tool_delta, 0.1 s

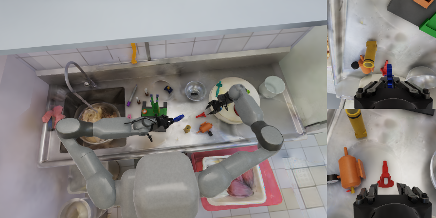R 318 1210 412, -38 92 -11, -28 0 96, 45. L 57 1091 309, 65 70 29, -44 4 90, 12. Camera 1285, -1 94 34, 100 2 0

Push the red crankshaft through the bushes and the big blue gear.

R501499507501500500501 L500500500500500500488
